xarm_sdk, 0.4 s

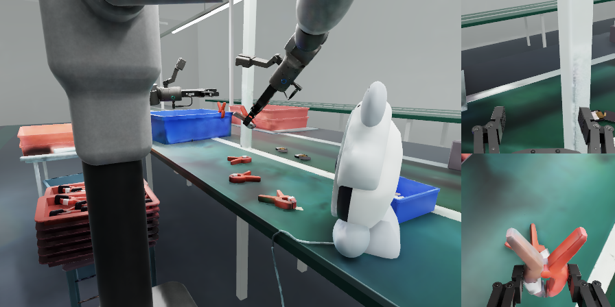R 397 28 151, -17 66 -73, 80 53 29, 42. L 451 360 227, 93 -36 3, -35 -93 -13, 71. Camera -93 -682 242, 50 84 -23, 86 -51 0
right.set_servo_cartesian([396.6, 28.3, 151.2, 158.3, -37.8, 137.5])
right.set_gripper_position(492)
left.set_servo_cartesian([451.1, 360.4, 227.0, -78.7, -82.1, -122.4])
left.set_gripper_position(838)

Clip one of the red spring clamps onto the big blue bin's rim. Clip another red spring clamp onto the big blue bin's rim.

right.set_servo_cartesian([386.9, 104.6, 180.6, 139.2, -57.3, 151.9])
right.set_gripper_position(0)
left.set_servo_cartesian([390.7, 262.3, 225.5, -78.9, -77.6, -141.8])
left.set_gripper_position(850)
